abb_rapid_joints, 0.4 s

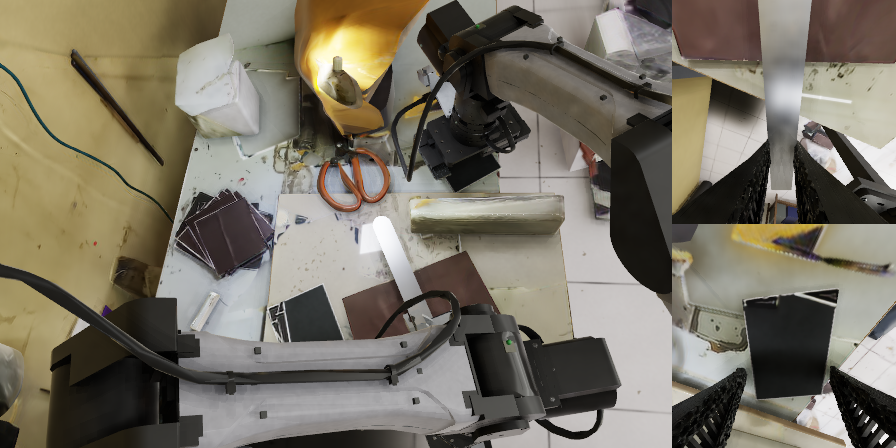R joints 30 140 118 -61 0 2, 433 -61 14, 11 5 -99, 45 -89 1, 90. L joints -77 114 82 -59 -1 -101, 83 -44 45, 1 2 -100, 38 -92 -1, 24. Camera 5 -7 690, 43 16 -89, 6 -99 -15
T_ROB_R: MoveAbsJ [29.8,140.1,117.9,-60.9,0.5,2.4], vmax, fine, tool0;
T_ROB_R: g_MoveTo 90.0;
T_ROB_L: MoveAbsJ [-77.5,113.8,82.5,-59.2,-1.0,-100.6], vmax, fine, tool0;
T_ROB_L: g_MoveTo 23.6;

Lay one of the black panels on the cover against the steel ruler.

T_ROB_R: MoveAbsJ [29.6,140.0,116.8,-60.2,0.2,2.3], vmax, fine, tool0;
T_ROB_R: g_MoveTo 70.3;
T_ROB_L: MoveAbsJ [-77.6,114.7,81.4,-56.9,-0.9,-100.7], vmax, fine, tool0;
T_ROB_L: g_MoveTo 0.0;
